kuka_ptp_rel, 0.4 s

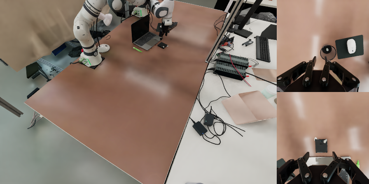R joints 41 45 7 -80 -5 124 62, 500 14 101, 0 0 -100, -22 -98 0, 86. L joints -7 -24 18 -161 12 137 -3, 352 587 169, 0 0 -100, 6 -100 0, 36. Camera 849 -1167 878, -28 49 -83, 88 47 -2

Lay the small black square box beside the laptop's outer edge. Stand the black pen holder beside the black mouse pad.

END
